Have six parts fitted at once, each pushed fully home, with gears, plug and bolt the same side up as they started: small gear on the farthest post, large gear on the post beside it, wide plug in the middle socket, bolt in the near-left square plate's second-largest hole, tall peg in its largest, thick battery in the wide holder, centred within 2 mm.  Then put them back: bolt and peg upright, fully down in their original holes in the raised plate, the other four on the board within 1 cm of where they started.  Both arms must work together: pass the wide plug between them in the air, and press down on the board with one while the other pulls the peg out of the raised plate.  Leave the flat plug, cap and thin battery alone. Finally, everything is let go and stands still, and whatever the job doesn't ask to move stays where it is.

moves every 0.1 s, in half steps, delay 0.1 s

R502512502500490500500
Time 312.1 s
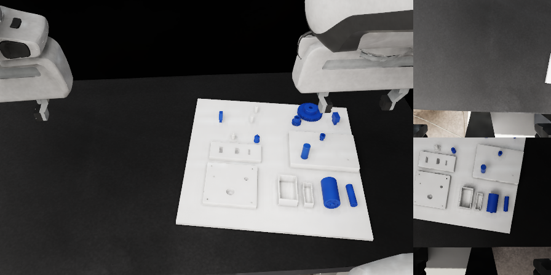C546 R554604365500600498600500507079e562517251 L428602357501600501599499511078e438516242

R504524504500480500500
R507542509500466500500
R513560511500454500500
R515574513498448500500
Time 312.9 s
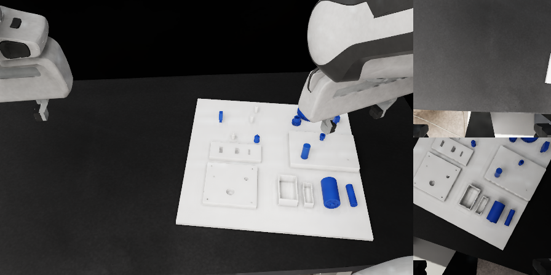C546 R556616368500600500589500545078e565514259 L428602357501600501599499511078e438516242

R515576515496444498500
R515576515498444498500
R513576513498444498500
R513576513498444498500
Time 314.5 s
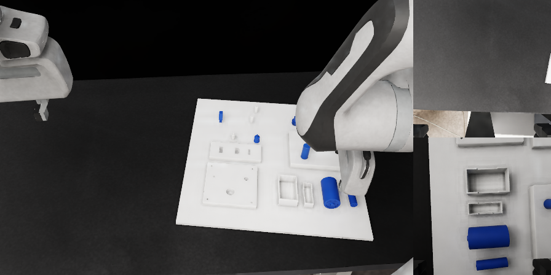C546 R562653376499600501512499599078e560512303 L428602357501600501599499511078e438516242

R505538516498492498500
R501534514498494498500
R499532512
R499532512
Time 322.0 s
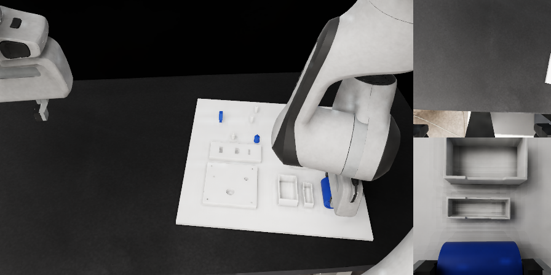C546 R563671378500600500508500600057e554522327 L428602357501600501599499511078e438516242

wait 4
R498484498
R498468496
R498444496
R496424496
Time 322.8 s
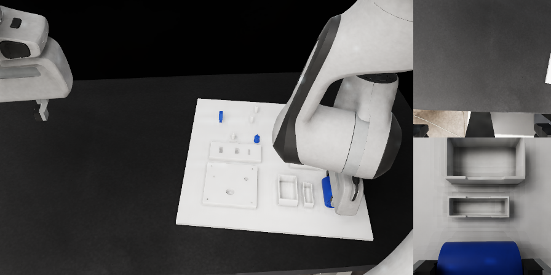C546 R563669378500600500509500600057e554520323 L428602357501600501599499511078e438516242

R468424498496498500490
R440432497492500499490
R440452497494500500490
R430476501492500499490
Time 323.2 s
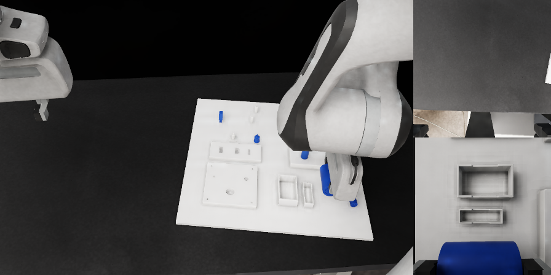C546 R557658378498600496510504599057e555516314 L428602357501600501599499511078e438516242

R430494503490500499490
R429506507488500497490
R447508514490500497490
R454518521492500495490
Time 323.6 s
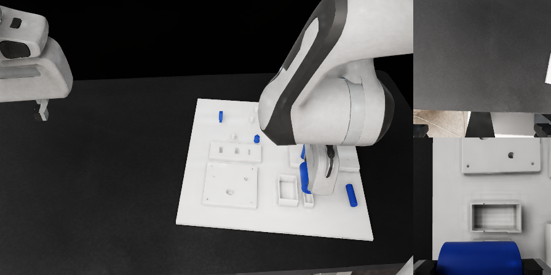C546 R545656376497600491509509599057e553515310 L428602357501600501599499511078e438516242

R466530523494500496490
R472536522494502496490
R480546523494502496490
R488550523494502496490
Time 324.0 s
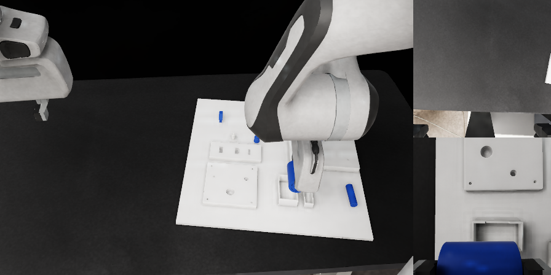C546 R542657377497599490510511599057e552515312 L428602357501600501599499511078e438516242

R492550523
R496548524
R498546524
R500542524
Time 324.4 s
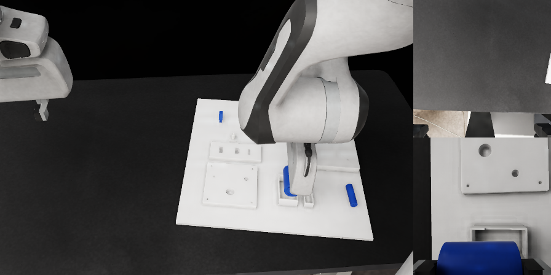C546 R541661377497599487511513599058e550517316 L428602357501600501599499511078e438516242

R500542524
R502540524
R502536524
R504532522
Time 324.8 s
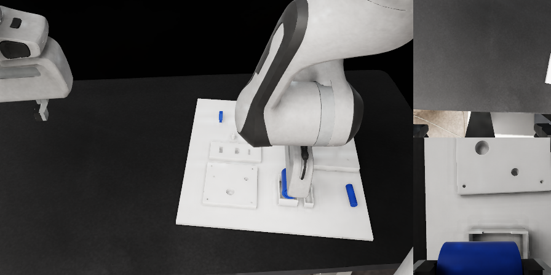C546 R540663378498599487512513598058e548518318 L428602357501600501599499511078e438516242

R504528522
R504526520
R504524520
R504524520
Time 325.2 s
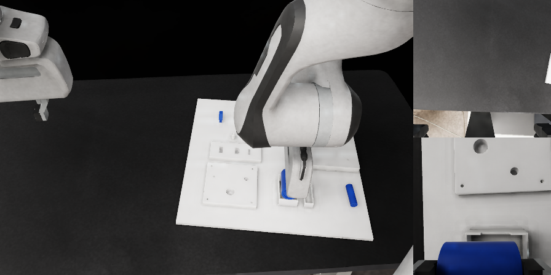C546 R540664379498599488511512599058e548519320 L428602357501600501599499511078e438516242

R505524516
R503520510
R502514506
R500506502
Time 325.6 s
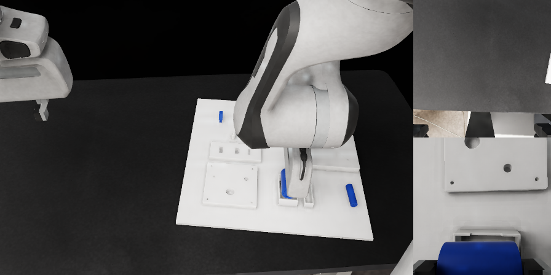C546 R541667381499599488510512599058e547520322 L428602357501600501599499511078e438516242

hold
R498494498
R500494496
R500494496
R500494496
R500494496
R500494496
R500494496
R500494496
R500494496
R500494496
R500494496
R500494496
R500494496
R500496496
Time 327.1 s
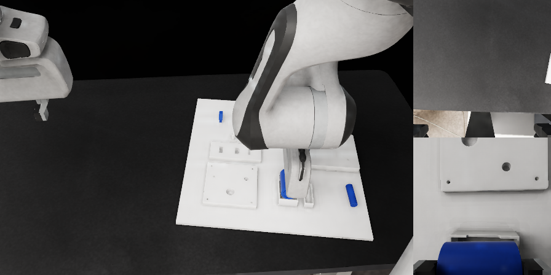C546 R541667381499599488510512599057e546521323 L428602357501600501599499511078e438516242

R500496498
hold
R502504502
R502510504
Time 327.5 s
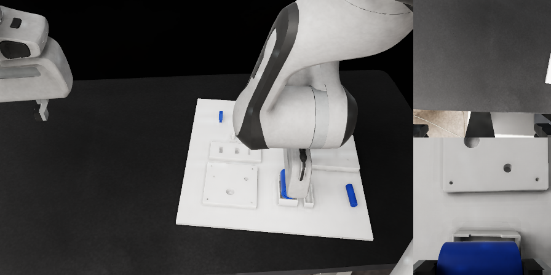C546 R541666380499599488510512599057e547521322 L428602357501600501599499511078e438516242

R501514508
R503516512
R503516518
R502518522
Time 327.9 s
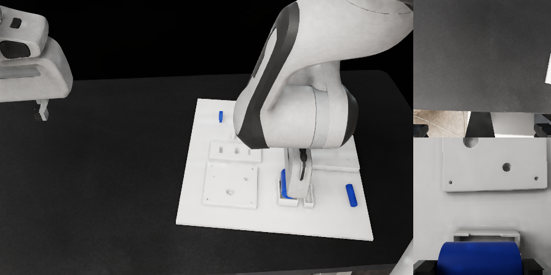C546 R541666380498599488511512599057e547520322 L428602357501600501599499511078e438516242

R500520526502500500490
R500522528
R498526526510498497490
R498530522518498495490
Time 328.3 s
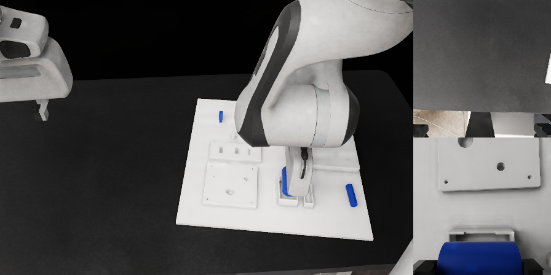C546 R542666382498599490512510599058e547521322 L428602357501600501599499511078e438516242

R497534518520498496490
R498534522520498496490
R500534528512498497490
R502534532506498496490
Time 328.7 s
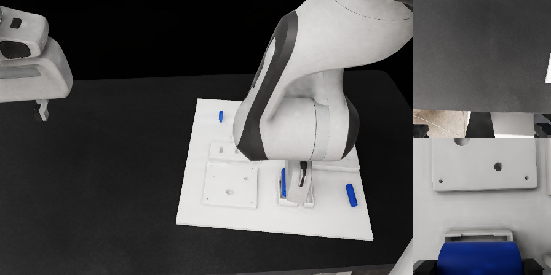C546 R541667381499600499512501599058e547521323 L428602357501600501599499511078e438516242

R502532532
R502528532
R502526532
R500526532
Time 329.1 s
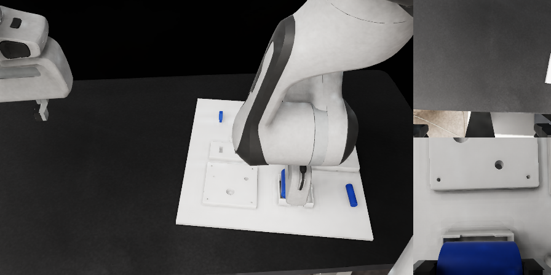C546 R541668381499600499512501599058e546522324 L428602357501600501599499511078e438516242

R500524532
R500524532
R500526526
R500524520
R501522518
R499520510
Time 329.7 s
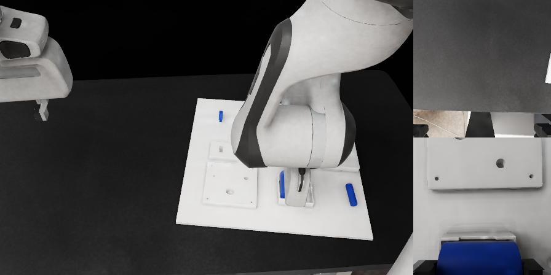C546 R541670382500600500511500599058e545523325 L428602357501600501599499511078e438516242

R500518506
R500516502
R500516502
R500514502
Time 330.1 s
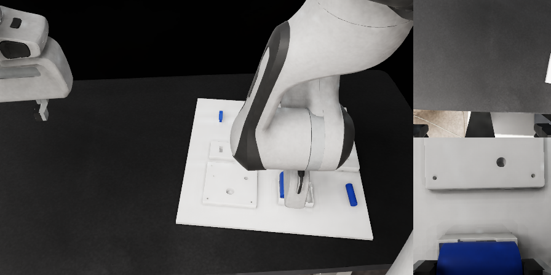C546 R541670382500600500511500599058e545523326 L428602357501600501599499511078e438516242

R500514502
R500512502
R500512502
R500512502
R500512502
R500512502
R500504502
R500496500
R500496500500500500516
R500496500500500500516
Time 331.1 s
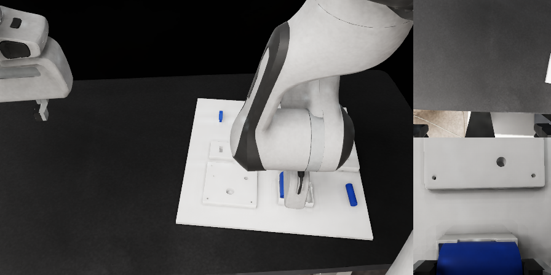C546 R541670382500600500511500599058e545523326 L428602357501600501599499511078e438516242

R500496500500500500516
R500496496
R501500490
R501500488
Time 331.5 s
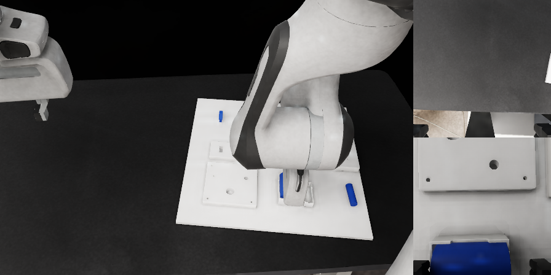C546 R541670383500600502511498599074e545523326 L428602357501600501599499511078e438516242

R501500488
R501482486 L516516503500510500500
R501466484 L532532506502520498500
R501442488 L553554510502532498500
R497424490 L567572513502540498500
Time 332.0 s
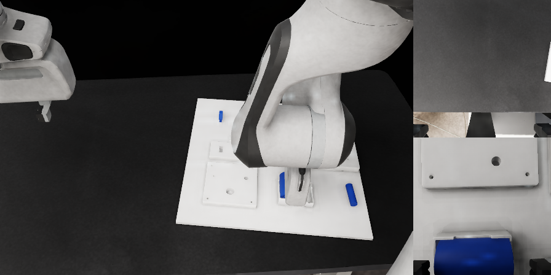C546 R542668383500600500511500599074e546522324 L431604357501600502600499504078e437516243

R495426488 L563570513500536498500
R507434511502494500500 L565574515500538496500
R521448534500490500500 L567574519500540496500
R529464542500488498500 L561568517500536496500
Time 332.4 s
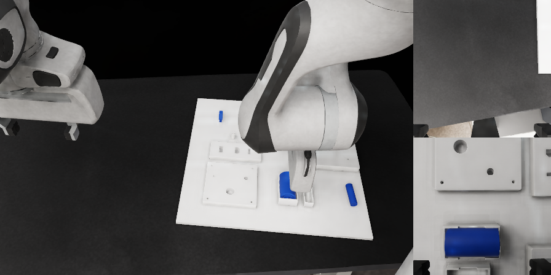C546 R543659385499600501509500600074e549518317 L440613359501600504599499484078e435514248

R537480561500484498500 L561568517500534496500
R544490576500482498500 L561566515500534496500
R550500586498480496500 L563568515500536496500
R537508567498484496500 L547552510500526496500
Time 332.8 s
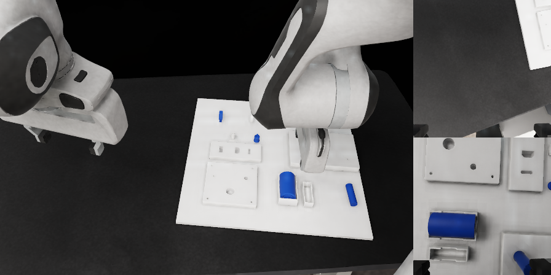C546 R550654394498600502502498600074e551517317 L449622361502600504594499465078e434512257

R528526556496488496500 L553558512500528496500
R520542548496488496500 L559564513500534496500
R513544541496490496500 L559562513500532496500
R506550533498492498500 L565572511500536496500
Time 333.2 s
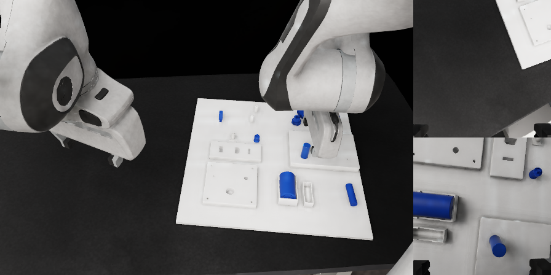C546 R554655400500600501497499600074e552519321 L455627362504600505588499453078e434511264

R500552526 L569578513500538496500
R496548520 L561570515500534496500
R495544518500498500485 L565574517498536496460
R495540518500498500485 L569574519498538496460
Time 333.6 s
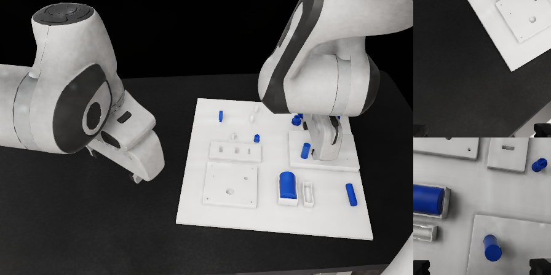C546 R554660401500600500496500600060e551522326 L463636363506600505578499438062e436510276

R495534518 L564566523500534496460
R497534518502500500506 L568570523500536498460
R497536518 L572574524500540498481
R497534516 L566568523500534498500
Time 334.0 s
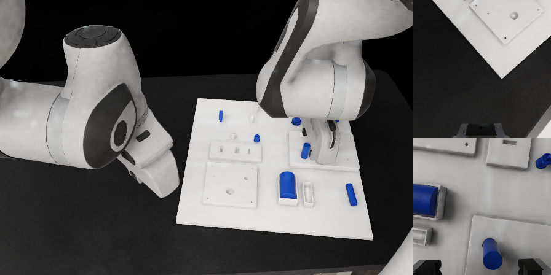C546 R554663401500600499496501600057e550524329 L471644364507600505565499424000e441511287

R495538516 L570574523500536496500
R495538516 L572578524500538496500
R495536516 L565572521500534496500
R497536516 L561574521500530498500
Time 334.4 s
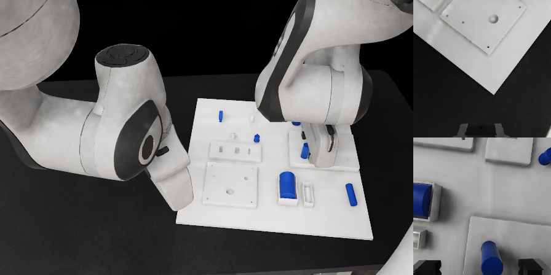C546 R554666402500600499496501600057e550526332 L481654366509600504548499412000e447515300

R497536516 L557578520500528498500
R497536516 L547580518500522498500
R495536516 L535580515500516498500
R495530516 L523564512500510498500
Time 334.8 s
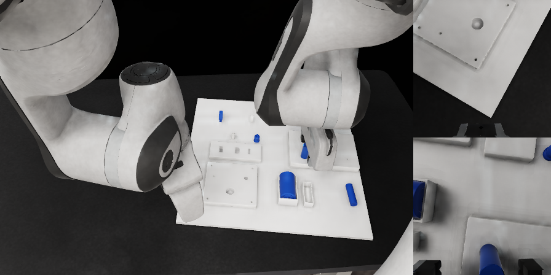C546 R554669402500600499496501600057e550527333 L486662368510599504540499408000e451520308

R495524514 L517556511500506498500
R495520514 L513550509
R495516514 L511538509
R495516512 L511534509
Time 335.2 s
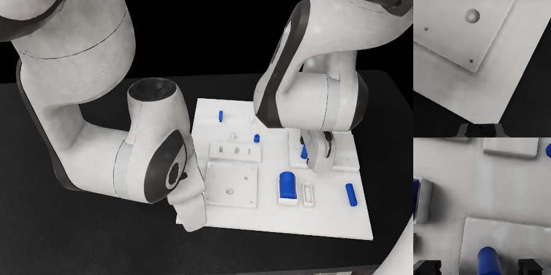C546 R554670402501600499496501600057e549528335 L487668368510599503539499408000e453524315

R495516512 L509532509
R495516510 L509532509
R497512508 L510534507
R500508506 L510530507
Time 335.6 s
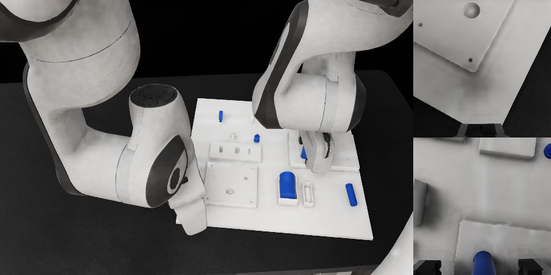C546 R553672403500600500496500600057e549529336 L487671368510599503539499408000e454525317

L510530507
L510530507
R500494498 L510532507
R500494498 L510532507
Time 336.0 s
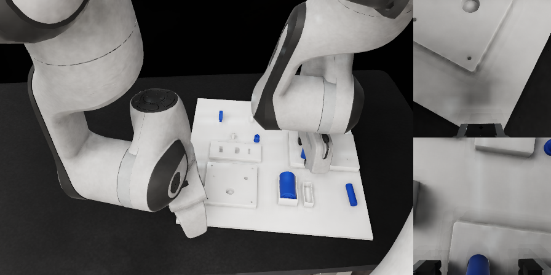C546 R554673404500600500496500600057e549530337 L487673368510599503539499408000e455527319

R498494496 L510528507
R498494496 L510524507
R498494496 L509518509
R498494496 L509516509
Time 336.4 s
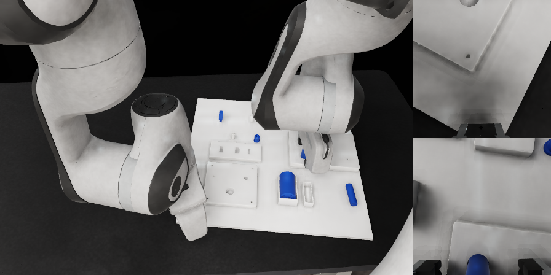C546 R554673404500600500496500600057e549530337 L487675368510599503539499408000e455528321

R498494496 L508514507
R498494496 L508514507
R498494496 L506514504
R500494496 L504512504
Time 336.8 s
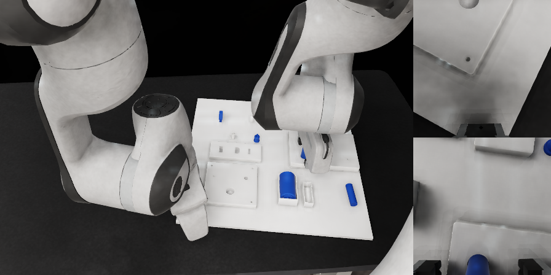C546 R554673404500600500496500600057e549530337 L488676368510599503538499407000e456529322

R500496496 L502506504
R500496496
R500500500 L500500500
hold
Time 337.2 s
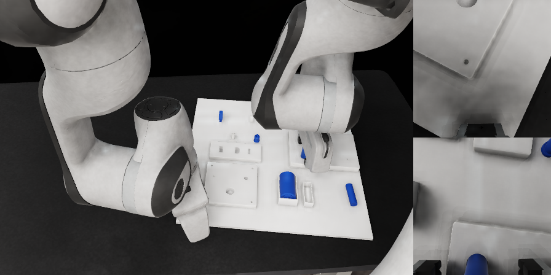C546 R553672404500600500496500600057e549530337 L488677369511599503537499407000e456530323

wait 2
L500502500
L500504500
L500506500
L500510500
L500512500
L500514500
L500516500
L500518500
L500520500
L500522500
L500526500
L500528500
L500530500
L500532500
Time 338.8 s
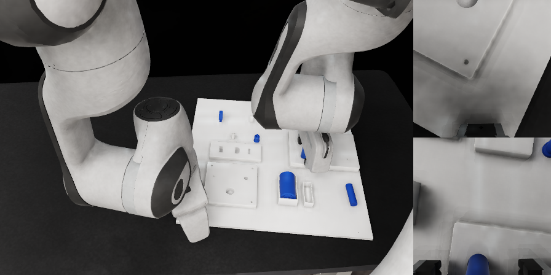C546 R553672404500600500496500600057e549530337 L488677369511599504537500407000e456530323

L500536500
L500538500
L500544500
L500548500
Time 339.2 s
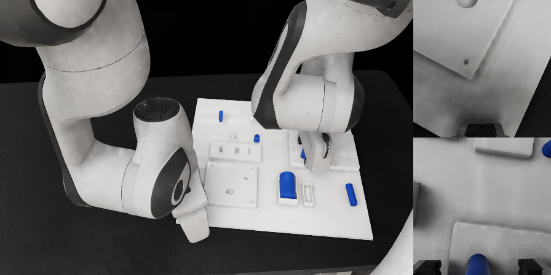C546 R553672404500600500496500600057e549530337 L488677369511599504537500407000e456530323

L500554500
L500558500
R500500502500500500460 L500558500
R500500502500500500460 L500558500
R500500502500500500460 L500558500
R500500502500500500480 L500558500
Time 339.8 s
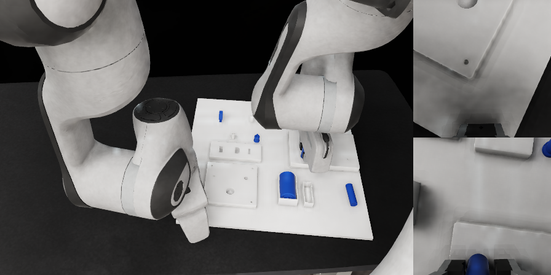C546 R553672404500600500496500600016e549530337 L488677369511599505537500407000e456530323

R500500500 L500500500500500500500
hold
L500498500
R500500500500500500514 L498496498
L498494498
L498494496
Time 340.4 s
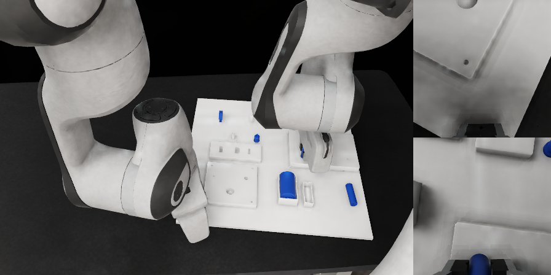C546 R553672404500600500496500600027e549530337 L488677369511599505537500407000e456530323

R500500500500500500488 L498494496
R500500500500500500486 L498494496
L498494496
R500500500500500500484 L498494496
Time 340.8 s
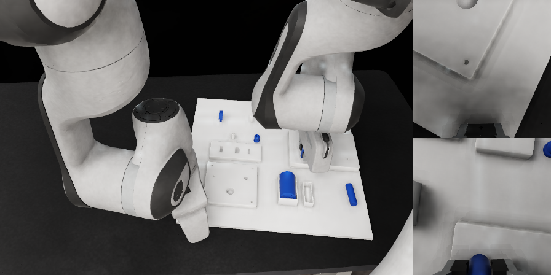C546 R553672404500600500496500600016e549530337 L488677369511599505537500407000e456530323

R500500500500500500484 L498494496
R500500500500500500485 L498494496
L498494496
L498494496
L498494496
L498494496
L498494496
L498494496
L498494496
L498494496
L498494496
L498494496
L498498496
L498500496
L498504496
L498508496
L498512496
L498516498
L498520498
L498524498
L498524498
L498524498
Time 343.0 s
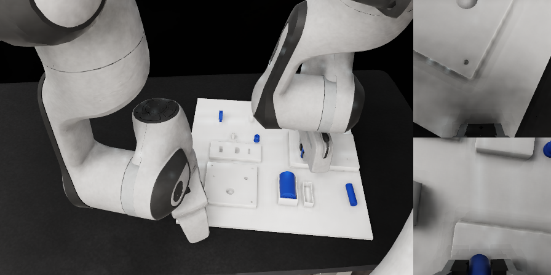C546 R553672404500600500496500600015e550529336 L488677369511599505537501407000e456530323

L498524498
L498524498
L498524498
L498524498
L498524498
L498524498
R500484498 L498524498
R500466496 L498524498
R500444494 L498524498
R500424494 L498524498
R489414485500498500490 L498524498
R476412478500494498490 L498524496
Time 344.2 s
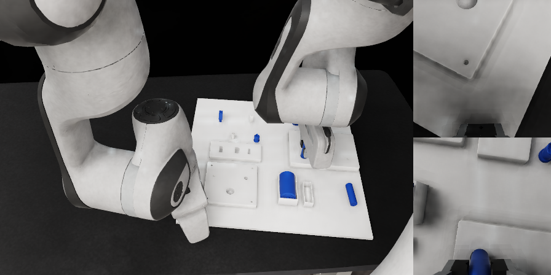C546 R553665405499600499494501600015e550526332 L488677369511599505537501407000e456530323

R457434459496490498490 L498524496
R444460444494488496490 L498524496
R437480435492486495490 L498524496
R437492433490484495490 L498524496
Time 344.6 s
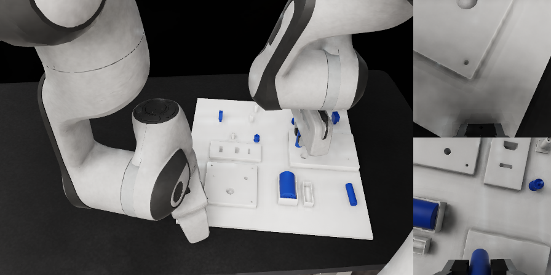C546 R546659402500600498487502599015e550522326 L488677369511599505537501407000e456530323

R437494435490484495490 L498524496
R439492439490484495490 L498524496
R439490439492484495490 L498504496
R439488439492484497490 L498482496
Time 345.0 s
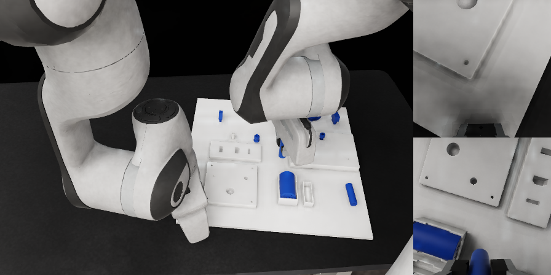C546 R536660395502600493477507597015e547521324 L488677369511599505537501407000e456530323

R439488439492484497490 L488454493
R439486439492484497490 L479426488
R460486453494490496490 L477426486
R465488455496490496490 L462408477498494502500
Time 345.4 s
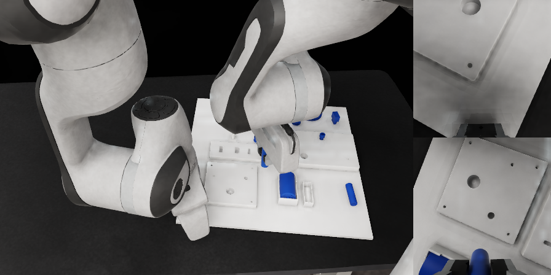C546 R527660389503599490468511594015e545521322 L488673370512599506538501407000e454528321

R467488457496490496490 L448400468496488504500
R467490455494490496490 L443398461496484504500
R460490453494490496490 L433394457496472506500
R456492450494488496490 L429394454494462506500
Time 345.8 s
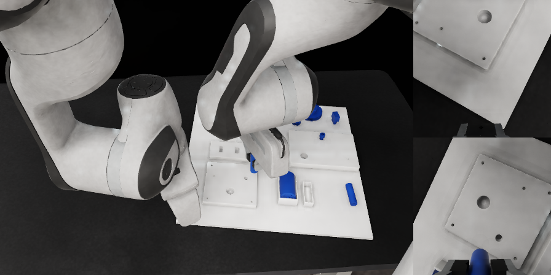C546 R521660385505599487463513592015e543520320 L482663370511599506542500409000e449521311

R461492455496490496490 L435408453494462504500
R463502459496492496490 L431410455494458504500
R467510465496492496490 L427412454494454504500
R476512470496494496490 L437426457496460504500
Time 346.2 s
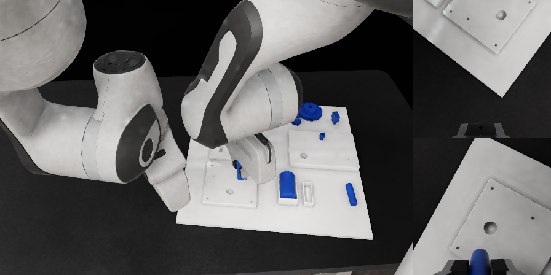C546 R514660381506599486457515589015e541520320 L473651368509600505560499420000e444514297

R483528483496496496490 L435422457496458504500
R491544491 L431420457496456506500
R496546498 L439430457496462506500
R496546504 L435426457496460506540
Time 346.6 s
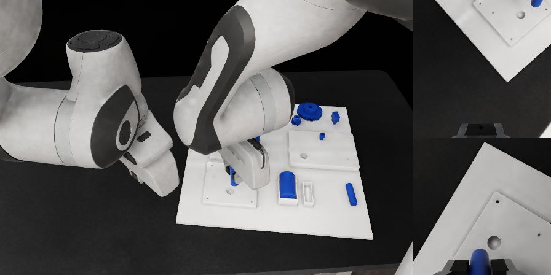C546 R513663379507599484455517588015e540522321 L466643366506600504574498433004e440511286

R494540506 L431422455496456506540
R494532506 L441432457496462504535
R494526506 L437428455496460504513
R494524506 L433424453496456506500
